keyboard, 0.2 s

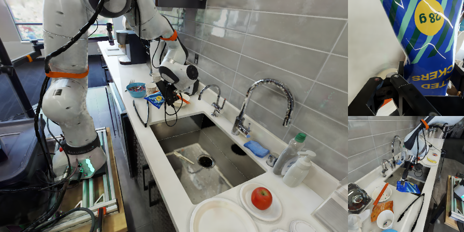R -23 488 962, -35 67 66, -52 -72 45, 64. Camera 810, 3 56 83, 100 -5 0

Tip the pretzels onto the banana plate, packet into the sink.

> s1 x1
